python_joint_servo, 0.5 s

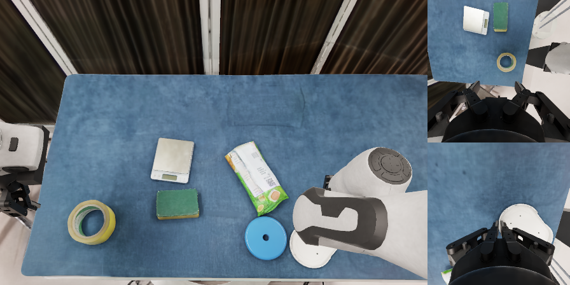R joints -2 7 -5 -162 3 168 33, 364 -294 28, 0 0 -100, -100 -5 0, 5. L joints 6 -31 8 -156 5 125 50, 347 339 242, 0 1 -100, -100 -9 0, 85. Camera 184 -13 848, 39 1 -92, 3 -100 0
right.servo_j([-0.029, 0.114, -0.080, -2.821, 0.052, 2.934, 0.575])
right.gripper.move(0.005)
left.servo_j([0.109, -0.549, 0.139, -2.724, 0.093, 2.178, 0.867])
left.gripper.move(0.085)

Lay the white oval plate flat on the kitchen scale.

right.servo_j([-0.017, -0.114, -0.074, -2.822, -0.013, 2.707, 0.685])
right.gripper.move(0.000)
